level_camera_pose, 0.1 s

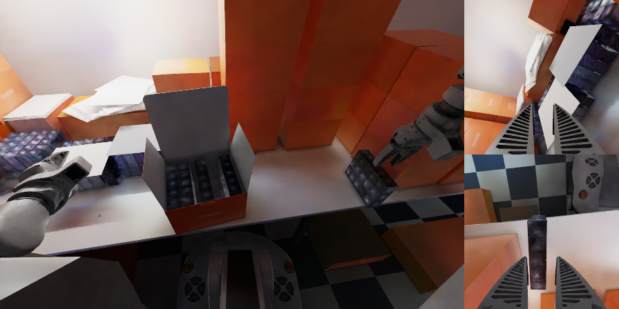R 544 488 456, 0 98 18, -100 1 -5, 54. L -479 398 385, -41 34 85, 45 88 -14, 36. Base. Head 0 44. Camera 682, 0 70 71, 100 1 0
R636622364500598518400501495054 L380600346459534585545588486036 B500500500 E500500

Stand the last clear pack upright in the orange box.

R636622367499598520400500495055 L380599346459534585545588486036
